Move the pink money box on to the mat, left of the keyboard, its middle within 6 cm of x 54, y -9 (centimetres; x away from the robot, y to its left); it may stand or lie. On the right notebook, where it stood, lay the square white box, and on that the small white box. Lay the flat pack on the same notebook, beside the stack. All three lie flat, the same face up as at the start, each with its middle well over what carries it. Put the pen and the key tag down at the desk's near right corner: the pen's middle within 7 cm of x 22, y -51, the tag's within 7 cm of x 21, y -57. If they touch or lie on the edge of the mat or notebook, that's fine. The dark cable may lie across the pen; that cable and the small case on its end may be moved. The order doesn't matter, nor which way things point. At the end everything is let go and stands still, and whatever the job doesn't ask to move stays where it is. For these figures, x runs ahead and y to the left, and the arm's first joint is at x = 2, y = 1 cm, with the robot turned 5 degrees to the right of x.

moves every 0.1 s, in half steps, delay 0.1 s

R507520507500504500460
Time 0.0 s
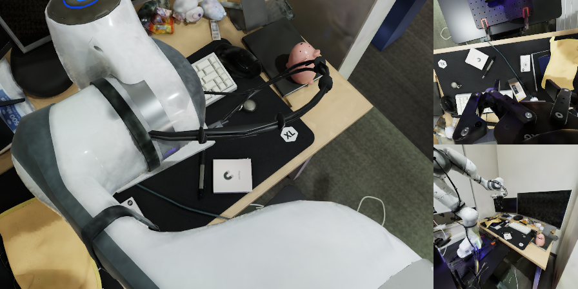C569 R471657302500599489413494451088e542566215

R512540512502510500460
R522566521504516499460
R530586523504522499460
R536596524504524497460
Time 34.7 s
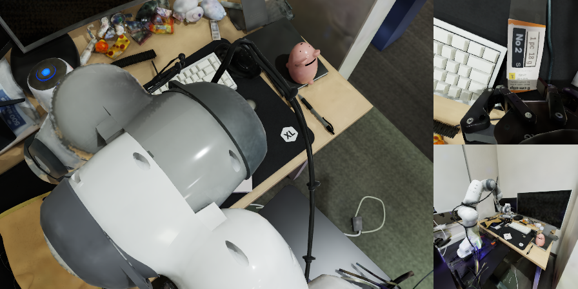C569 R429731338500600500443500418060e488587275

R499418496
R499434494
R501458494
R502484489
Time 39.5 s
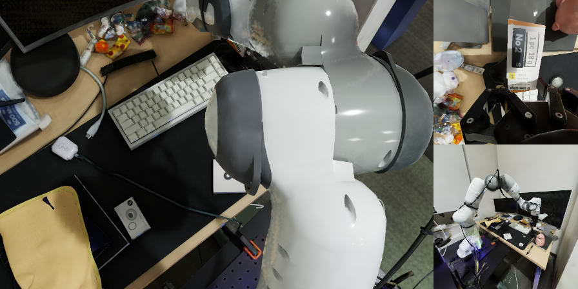C569 R517710399498600502550503413060e526590291

R570550566495500497490
R558566555495500497490
R542576544493500497490
R532574537493498497490
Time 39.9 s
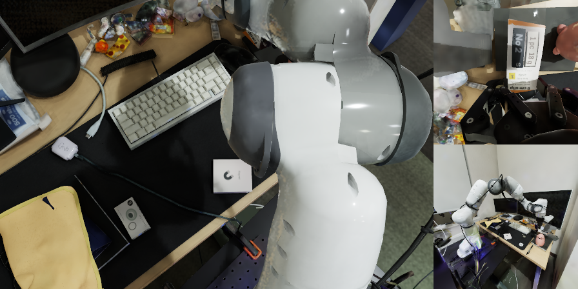C569 R527714406498600502550503413060e530597296

R521556529495498497490
R516550522495500497490
R510544514495500495490
R510544511495500495490
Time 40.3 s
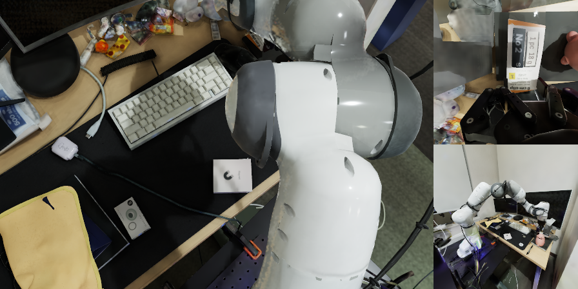C569 R530721409497600501550502414060e531603300

R510542511497500494490
R510542511
R510540511
R510542513
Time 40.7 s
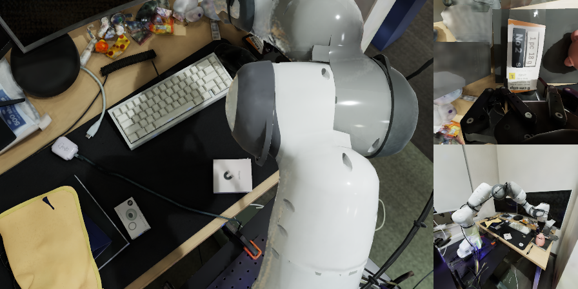C569 R530724409497600500550502413060e531605301

R510540513
R510536513
R510530513
R510524513
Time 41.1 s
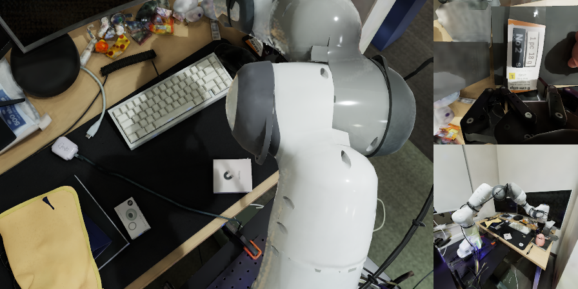C569 R529726409497600500550502413060e531606302

R510522513
R510522513
R508520511
R506516509
